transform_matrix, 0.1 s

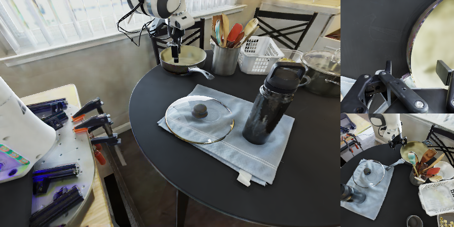R 615 272 122, 12 14 -98, 63 76 18, 72. Camera 210 -402 481, 33 65 -69, 87 -49 -4
matrix: -0.767 0.631 0.115 0.615 0.641 0.755 0.136 0.272 -0.001 0.179 -0.984 0.122; gripper: 0.072

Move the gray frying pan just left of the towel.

matrix: -0.763 0.636 0.118 0.623 0.647 0.751 0.135 0.271 -0.003 0.179 -0.984 0.112
